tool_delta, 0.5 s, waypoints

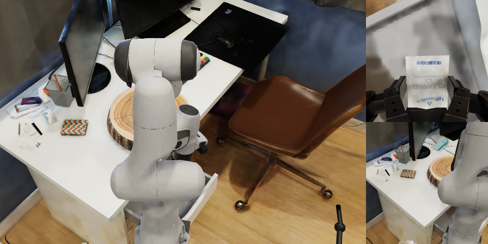R -14 1317 865, -10 98 -16, 53 -8 -84, 53. Camera 1304, 0 76 65, 100 0 0

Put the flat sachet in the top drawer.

R506498565500500500460
